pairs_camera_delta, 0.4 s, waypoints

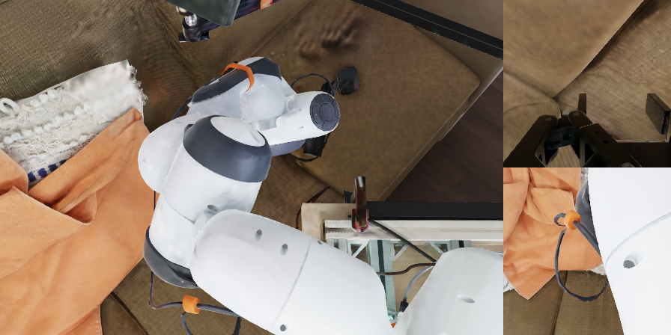R 9 -100 1326, -37 0 93, -20 98 -7, 61. Camera 1424, 0 -36 -93

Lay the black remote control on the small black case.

position x=-104 y=+58 z=-16 rotation rx=-11.4 ry=-13.4 rz=-21.5
